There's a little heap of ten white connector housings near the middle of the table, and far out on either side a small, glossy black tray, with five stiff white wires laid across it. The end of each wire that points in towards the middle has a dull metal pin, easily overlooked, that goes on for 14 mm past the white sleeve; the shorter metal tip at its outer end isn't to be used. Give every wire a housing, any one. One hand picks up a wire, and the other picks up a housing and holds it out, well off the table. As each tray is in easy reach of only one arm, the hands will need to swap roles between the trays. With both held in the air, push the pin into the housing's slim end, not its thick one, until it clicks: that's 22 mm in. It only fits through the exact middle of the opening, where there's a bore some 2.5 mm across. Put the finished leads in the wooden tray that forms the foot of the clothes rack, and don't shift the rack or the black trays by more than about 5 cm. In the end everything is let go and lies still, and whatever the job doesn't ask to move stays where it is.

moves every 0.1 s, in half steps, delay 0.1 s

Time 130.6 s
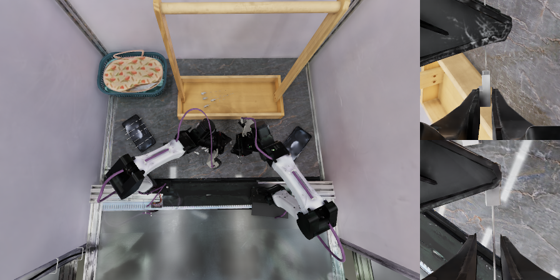C577 R530719290440576526579550535016 L528717297583554484444579475008

R533468500504500498500
R552452493
R575442487508492491500 L496504509492492505493
R588442478513484484500 L493506522486484507493
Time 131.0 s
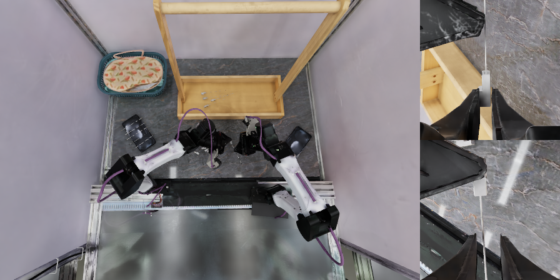C577 R534717291441576528580550533016 L528717297583554484444579475008

R587462476520468465514 L483510556470462516493
R584484473527454451514 L473514585455442525493
R568502480529446440519 L465516623439418532493
R563512488534444434510 L456528641428404537493
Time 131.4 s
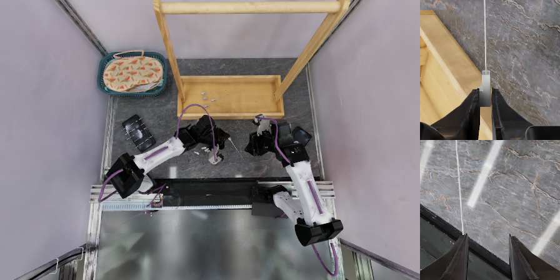C577 R547709291448579533581534547031 L526717305582557491445573458008

R548510496528452442510 L447542644418392538493
R539506499523462453500 L437550641416386538493
R531500504516476468500 L434552634413380534493
R522496503510486480500 L432550630415376531493
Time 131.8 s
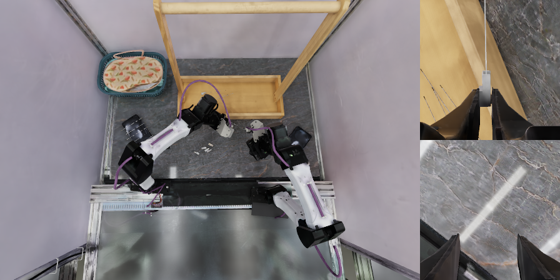C577 R552711290460585533573508567042 L522718329573568510469546417008

R516494501506492487500 L433552626420376527493
R510494499503496492500 L430554619426378526493
R508494498502498494500 L436574592436394521493
R508494498502498494500 L443592566446410520493
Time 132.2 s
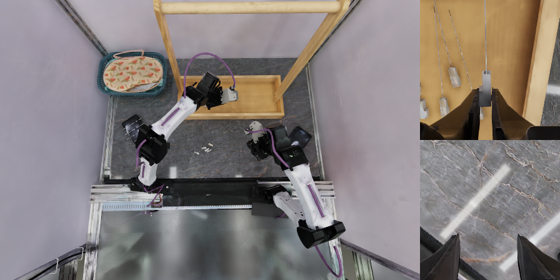C577 R554711290463586534571503570042 L515723352557579523518515403008

R506494499 L455612525459438516493
R503496499 L473614509474460511493
L483596501486476507493
L491582503493486503493
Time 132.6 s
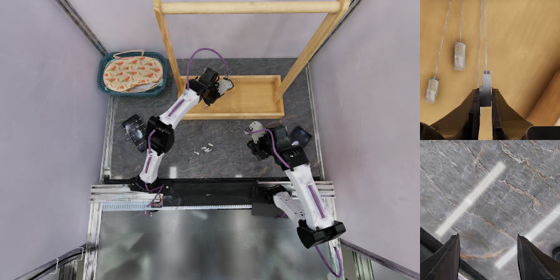C577 R554710290465587535570500571042 L509737357544587523545500411008

L497560512499490502493
L500548514500492500493
L498538513499494502493
L496536509499494502493
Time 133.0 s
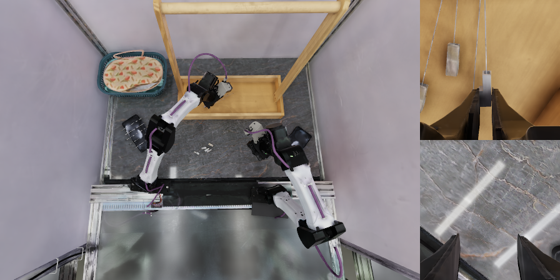C577 R555710290465587535570500571042 L509742357543587523548499412008

L494534506496496502493
L492532505495496504493
L493530503495496504493
L493530503495496504493
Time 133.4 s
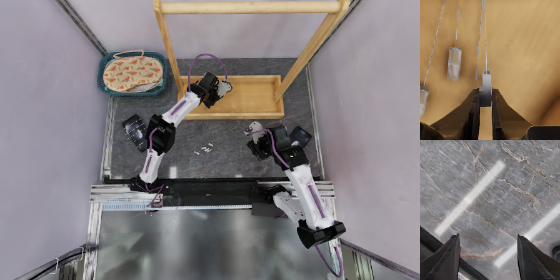C577 R554710290465587535570500571042 L509743358544587524548500412008

L492524505496496502493
L494512506
L496500507
L499494504
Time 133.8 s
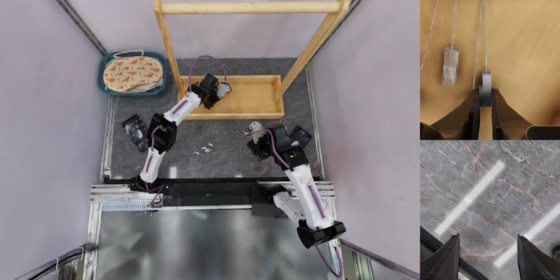C577 R554710290465587535570500571042 L508747358542588522549498413008

L503494502
L503496499
L503496499
L503496499
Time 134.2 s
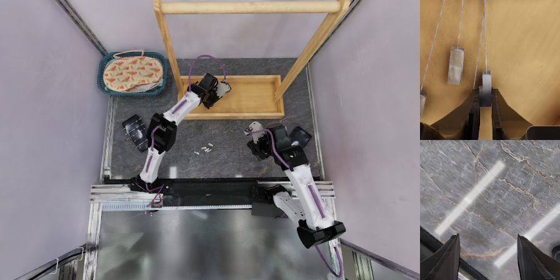C577 R554710290465587535570500571042 L508747358542588523550498413008

L503496499
L503496499
L503496499
L503496499
L503496499
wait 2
R496502499 L500496500502500501514
R493502500500498500500 L500496500500500500514
R483506501500496500500 L501482503503500499514
R475510503500494500500 L501468503505500496500
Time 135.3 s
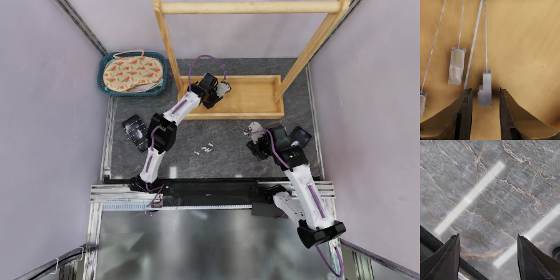C577 R554710290464587534569500572042 L508747358542588523550499414021

R462516504498492499500 L503430502512500493507
R456524505498490499500 L505394503519500489506
R446534506497490498500 L505356484523508486509
R440538508498490496500 L504332464526514486506
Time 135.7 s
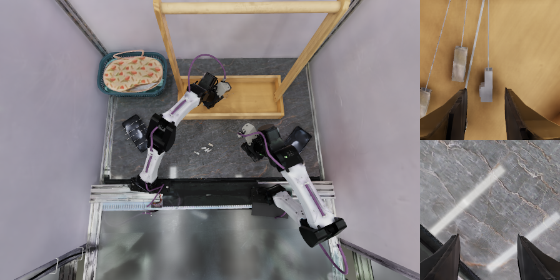C577 R548710289461586532565500576042 L508745359542587524550499414028

R432544506496490495496 L499350421520526491505
R428550508496490495500 L496384378512540500500
R425550509496492495495 L477432349501548510500
R424548510498494496500 L458462341493550515500
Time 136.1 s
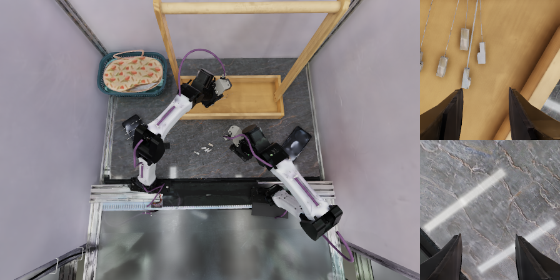C577 R537714289459587528557501582039 L507721354549580533546508411034

R424546510499496497500 L416482357490542515500
R422542514501498498500 L385490375491536513500
R420536517503500499500 L361496391491526511500
R416532519504502501500 L347498405492520509500
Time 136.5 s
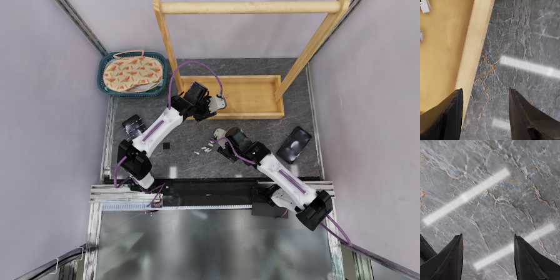C577 R523722287458588521550503587037 L496716331548585520526508404034

R412528522506502502495 L338502423491508506500
R412526522506504502495 L338508430490504505500
R412528522506506502495 L339510443489496502509
R415530521506506502500 L338512452487490501509
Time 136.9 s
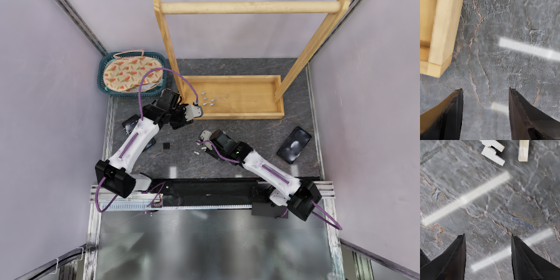C577 R509727288458588520547502588033 L470715322545587520528508404035

R418532520506508502500 L340514460487482498512
R420532520505508503500 L340514463486478496507
R428534520505510503500 L346516462485476493510
R436534518503510502500 L349514461487474491506
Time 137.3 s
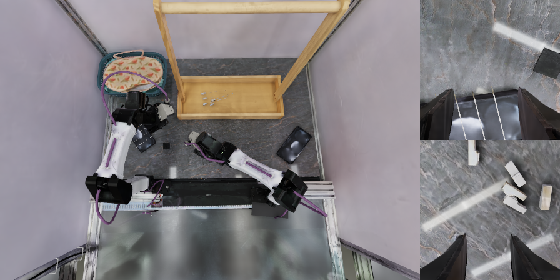C577 R497732288457588520546502589031 L441715321539588526545506411049

R446534517504508501500 L369520463489478488508
R453534517504508501500 L388526467490480486505
R466532516504508501500 L428536475491490485505
R476532515504508501500 L457544482493498486500
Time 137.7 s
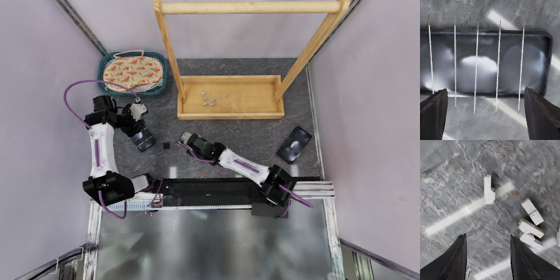C577 R489737288457588521547502588031 L415717318534589532563504422058

R485526516504508501500 L492540487494504487500
R490524515504506501500 L509538489496508488500
R496522514506506499500 L518530490496508488500
R498522511 L517524492496506488500
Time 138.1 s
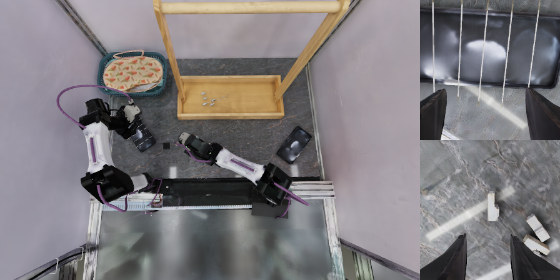C577 R486739289456587522548502587031 L410720317534589531564502423059

R503524507502504497500 L517518492496504488500
R507524504501504496500 L518518490496504488500
R508524505499504494500 L517518489496504488500
R509526504500504493500 L518518488496504488500
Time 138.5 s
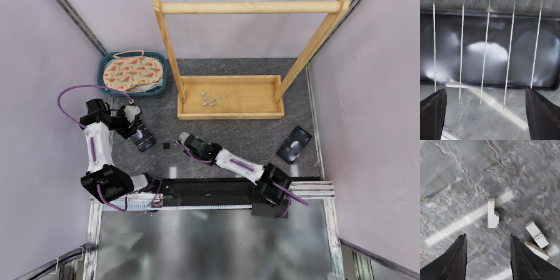C577 R485739290455586524549502587031 L410721318534588532564503423059

R509526504500504493500 L515516488495504490500
R509522504499504494500 L510510492495502492500
R508514503 L508504495
R506506502 L503500495
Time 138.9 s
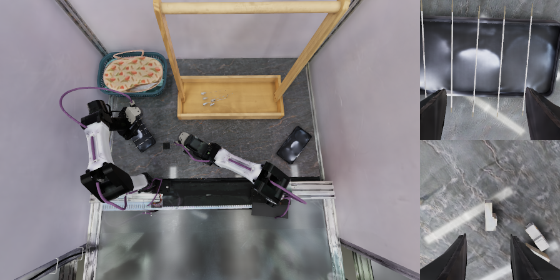C577 R485741290457587524549501587031 L412723317539587530563499422059

R506504502 L502498494
R506502502 L502498494
R504502501 L501500496
hold
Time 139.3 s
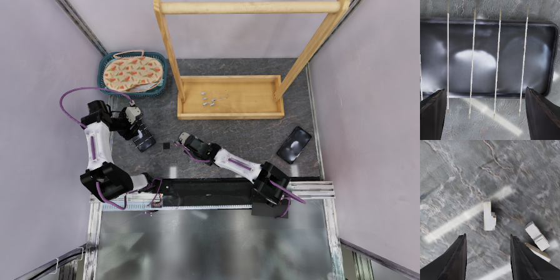C577 R486742290457587524550501587031 L412723316540587529562498422059

hold
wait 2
L509510494502502501493
L518520488502502501493
L534546477502504501480
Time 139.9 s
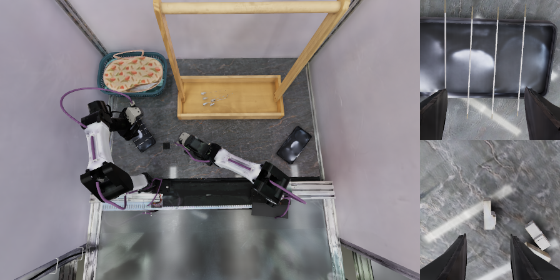C577 R486742290457587524550501587031 L413724315540587528562496422056

L545556475507504504485
L545560482510504507481
L538560493513504506491
L513542513515500507494
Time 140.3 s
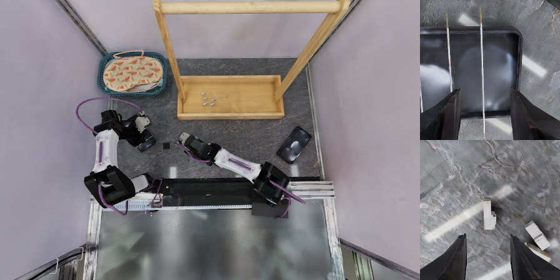C577 R486742290458587524550501587031 L421735307543587523560492420033

L499530523513498506500
L493508529513498506500
L495500526510498507500
L498500518507498504500
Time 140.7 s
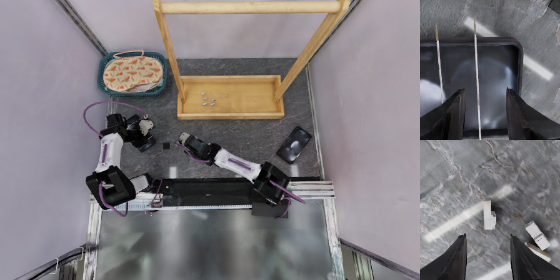C577 R486742290458587524550501587031 L422740307542587526559495420030

L500500512504498505500
L501502510
L502502508
L498500506
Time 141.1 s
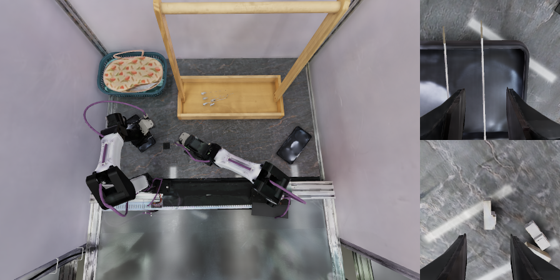C577 R486742290458587524550501587031 L422740309541587527560497420030

L495500504
L493500503
L497498501
hold
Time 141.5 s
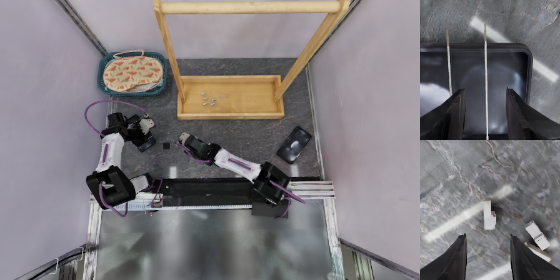C577 R486742290458587524550501587031 L421740309540587528560498420030

hold
hold
hold
R497500501 L502500501
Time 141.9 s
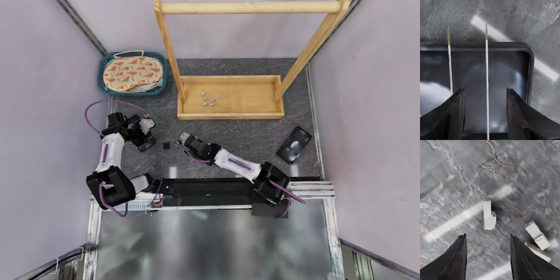C577 R486742290458587524550501587031 L421740309540588528560498420030

R497502501500498500500 L502502501
R496506502500496500500 L504508501
R494510506500494500500 L503512502
R492516505500492500500 L505518503
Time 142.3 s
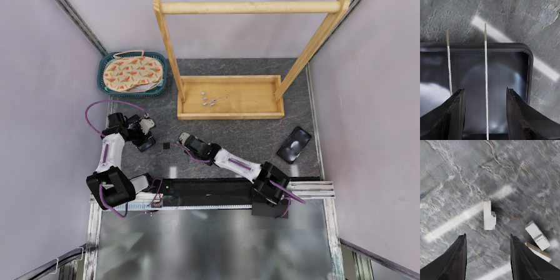C577 R486742290457587524550501587031 L422740309539587528560498420030

R491524506501492498500 L503522507
R494532506501492498500 L503526507
R495540504499494497500 L501528506
R499540502499494497500 L499528504
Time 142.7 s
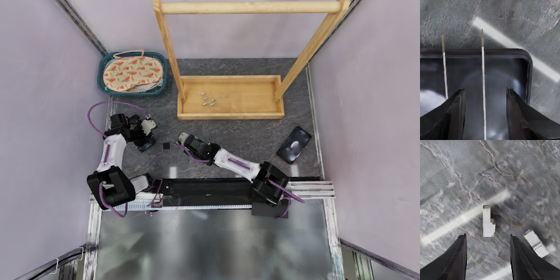C577 R485743291456586524548500588031 L423743309539587529560499420030

R499538502 L499528504
R499532502 L499522504
R499526502 L499520504
R499522502 L498514503
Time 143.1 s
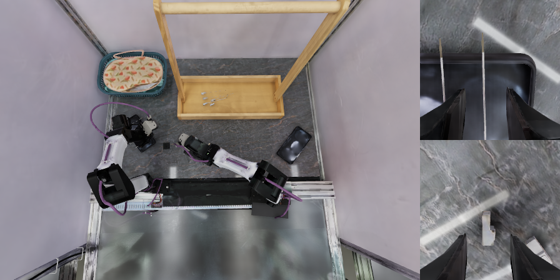C577 R485746291456586524547499588031 L423745309539587529560500420030

R502520501 L499512502
R503520499 L500512500
R503522499 L500512500
R503518499 L500512500
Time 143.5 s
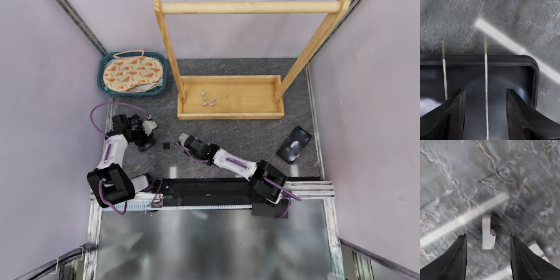C577 R484747291455586524547499588031 L422746310539587530560500420030

R503512499 L501510498
L500506500
L500500500
hold
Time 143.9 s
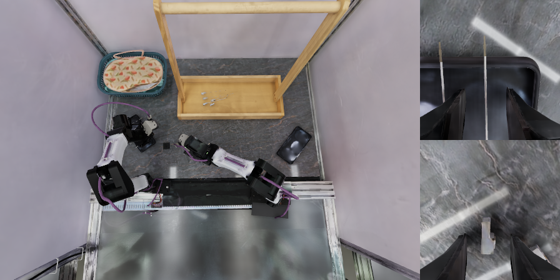C577 R485749291457587523546500589031 L423747310540587528560499420030

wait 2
R500498500500502500468 L500500500501502498470
R500498500500502500468 L500500500501502498470
R500498500500502500481 L500500500500500500482
R500498500500502500493
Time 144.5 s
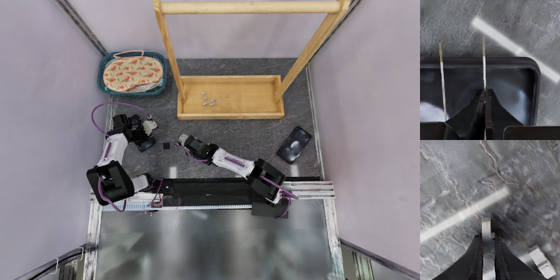C577 R485749291457587523546500589008 L422747310539587528560499420000

R500498500500502500493
R500498500500500500493
R499488502501500503492 L499490502504500501500
R496478502501500506492 L498480506509500501500
R496452507508494510492 L501452510521500504500
R495426511512488515492 L504426517531500508500
R504404519521464519492 L531408508531494504500
R512390525530442520492 L558406495524490496500
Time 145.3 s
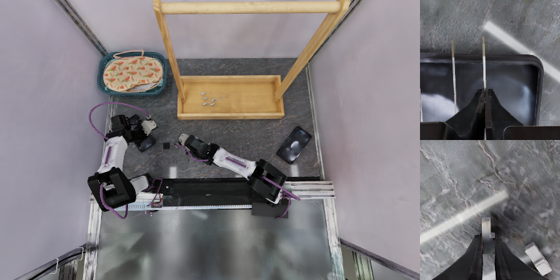C577 R485746292454586523544499590008 L422741312537586536560508421000

R531402530544414517492 L604426468500484481500
R541418532553394513492 L630446444482478472500
R546430528565382514492 L648462427464474467500
R543432530575376517492 L651464422455470466500
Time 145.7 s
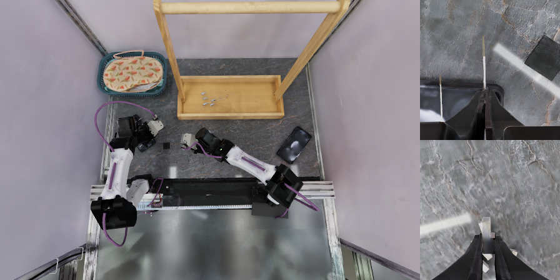C577 R490734296442579521519488597008 L435730310541580543561511421000

R537428527586378525492 L650462423451466468500
R530422527595378530492 L649454432453462469500
R518424516596392532492 L648442448456460472500
R506426509594404532492 L649438458460458474500
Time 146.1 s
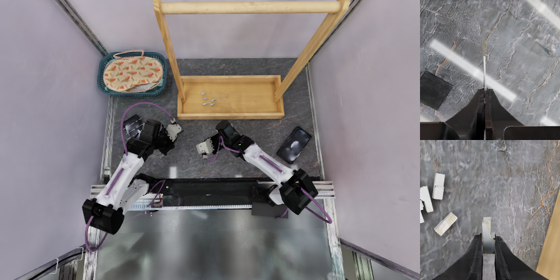C577 R501728302430570512472457586008 L461728296551582525563484424000

R488438490575426527492 L633448479465458480500
R477446480559442524492 L620452495474460481500
R470454476538462518492 L595458519488466485500
R475464476523476515492 L576462533499474487500
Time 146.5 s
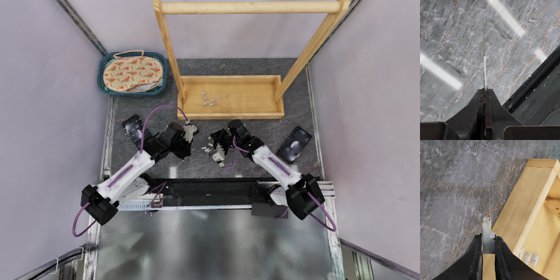C577 R503722304419558507452427549008 L482723286554583512571463440000

R480472480512484510492 L558464540507482490500
R483476482508488510492 L545466537509486489500
R485480483505488508492 L534466532512490489500
R486480484503490507492 L526466529514494490500
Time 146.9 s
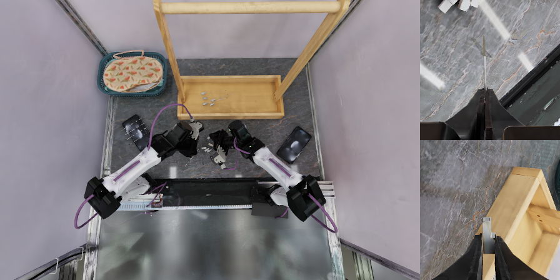C577 R502720304417556507452423542008 L488723287554583512575460447000

R488482482503490507492 L523466527514496490500
R488482482501492506492 L521468526513496492500
R488484485501492506492 L520468525513496492500
R492488490502494504492 L520468525513496492500
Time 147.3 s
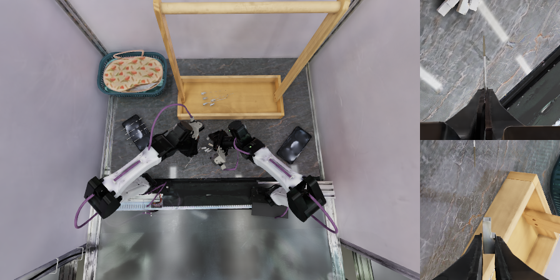C577 R502719303416555506452422541008 L489723288554583513575459448000

R496494495 L519472522513498492500
L512482515509498494500
L506492506
L501496503
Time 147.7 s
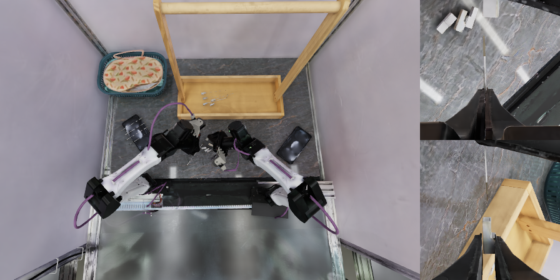C577 R500718301415553504452421538008 L491719291557580518574459447000

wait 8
R499504494498500499492 L502500494500502500500
R496506488497498498492 L505500492
R498506489 L505500492
R500506493 L504500493
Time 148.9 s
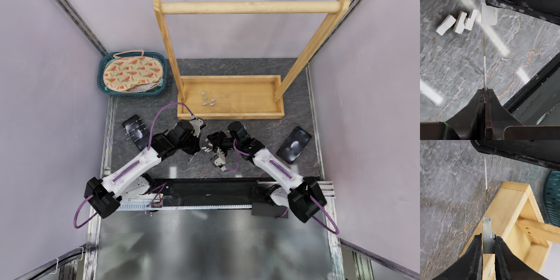C577 R500718301415553503452421538008 L492719291557580518574460447000

R504506498
R504506498
R504506498
R504506498
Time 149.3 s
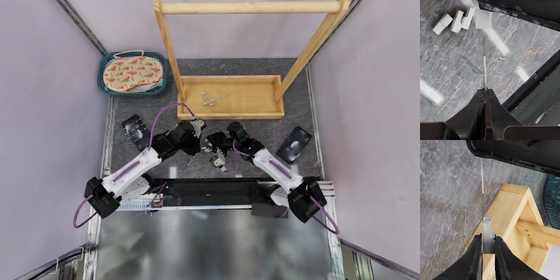C577 R499718300415553502452421538008 L492719290557580518574459446000

R504506498
R503504499
hold
hold
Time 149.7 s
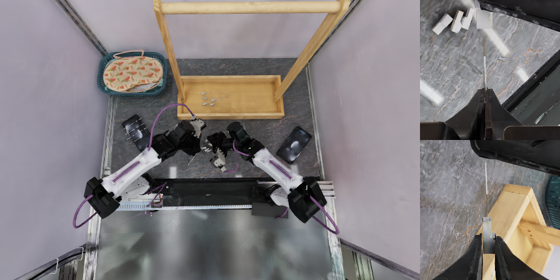C577 R500718300416554502451422538008 L492719290557580518574460446000

hold
hold
hold
R498498503502500501492
R498496503 L500502500500502500500
R499498502
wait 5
R498496503
R497494505505500503492
R498496503
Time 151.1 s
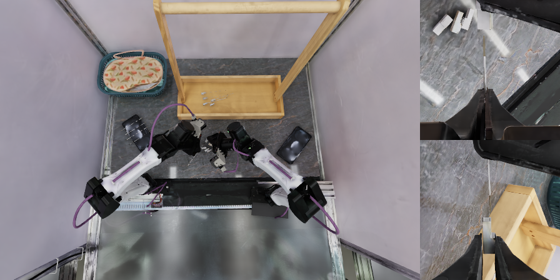C577 R500718300416554502451422539008 L492719290557580518574460446000

R499498502502500501492
hold
hold
hold
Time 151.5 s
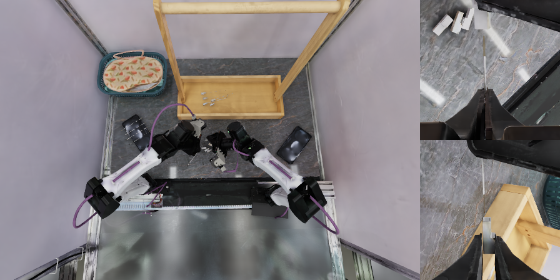C577 R499718300415553502452421538008 L492719290557580518574460446000

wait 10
R501504498
R501504498 L497502501
hold
R501502498
hold
hold
hold
hold
R493500493500498500492
R488500485500496500492
R490500486
R492500490
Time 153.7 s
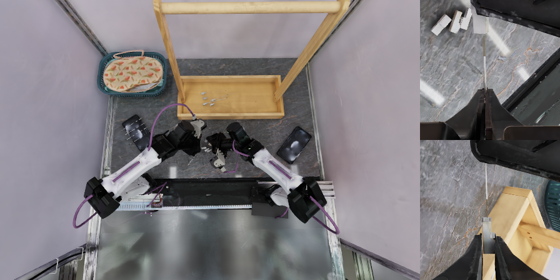C577 R499718299415553501451421537008 L492719290557580518573460445000

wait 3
L503502507
L505502510
L511502517
L515498524
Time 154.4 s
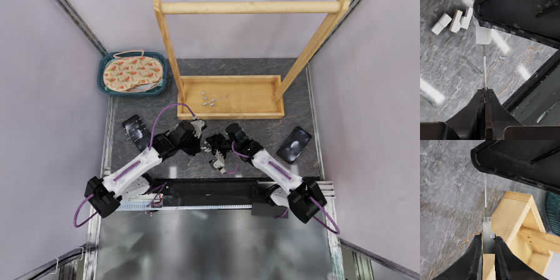C577 R498719298416554500450422537008 L492720290557581517573460445000

R491494492498494503492 L525482538507498493500
R484490480496488507492 L533472552514496490500
R475486455491478511492 L541452572525492483500
R466486435484470514492 L548436588537490476500
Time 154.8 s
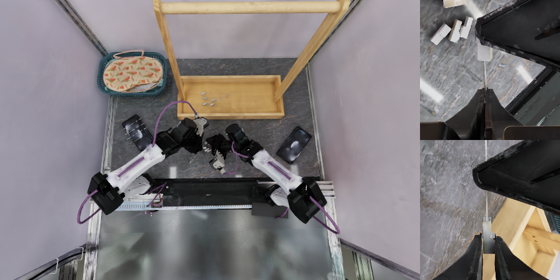C577 R499719297416555501449423538008 L495721292557580516573459445000

R461482413476462518492 L556416605547486468500
R455480390471454522492 L568394627558484462500
R455478392471454522492 L567394625557484460500
R458480396473456520492 L565396621556484462500
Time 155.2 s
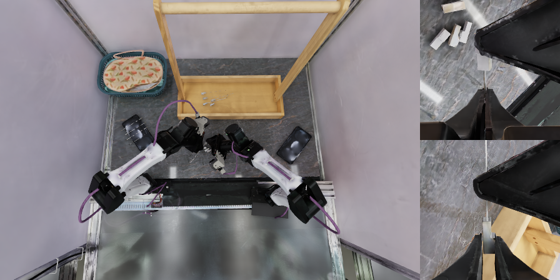C577 R499719297416555500449423539008 L495721293558580516573458445000

R458480396473456520492 L563396620556484462500
R458480396473456520492 L563396620556484462500
R468484429483468515492 L546424587541488474500
R477486461491480511492 L529452555524492485500
R486488481496488507492 L514468533515494491500
R493490500501496506492 L501482510507496497500
R495490504502498504492 L497486505504498498500
R496490509505500503492 L491490499502498501500
R496490509 L491490499
R496490507 L493490500
R496488507 L493490500
R496488507 L493490500
R496490507 L493490500
R496490507 L493488500
R496490507 L493490500
R497490508 L493490500
R498494506 L496492499
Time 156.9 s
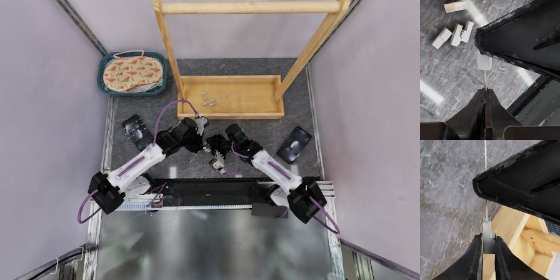C577 R498719297416554500450422538008 L495720293557580517573459445000

R501496506 L498496499
R501496506
R501498506
R501498503
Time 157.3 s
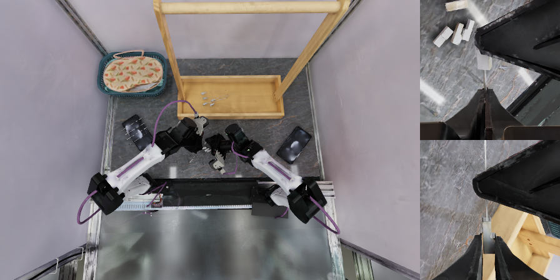C577 R498718297415553500451421537008 L494720293557580517573460445000

hold
hold
R502500504
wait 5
L500500500500500500517
L500500500500500500517
